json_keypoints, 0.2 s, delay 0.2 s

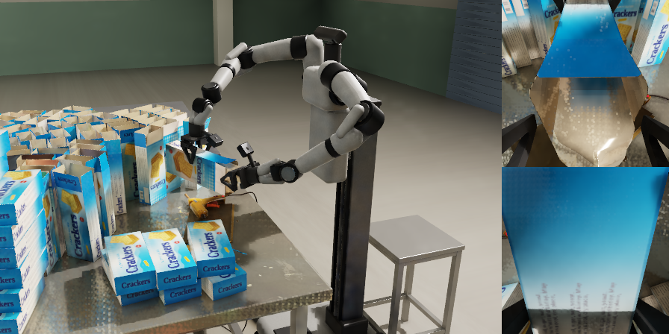R 476 -63 243, 2 -4 -100, 86 51 -1, 56. L 391 81 216, 46 -84 -29, -87 -49 2, 89. Camera 919 1697 871, -32 -88 -34, -94 35 0
{"right": {"points": [474.3, -58.8, 362.7, 443.6, -82.8, 243.0, 509.1, -44.2, 242.6]}, "left": {"points": [335.4, 181.1, 250.3, 343.5, 53.9, 216.5, 438.8, 107.5, 214.5]}}

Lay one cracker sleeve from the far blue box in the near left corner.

{"right": {"points": [475.4, -61.8, 359.3, 445.9, -81.4, 239.4, 506.6, -46.4, 239.2]}, "left": {"points": [333.9, 185.8, 266.0, 341.1, 60.5, 225.7, 436.1, 114.2, 223.6]}}
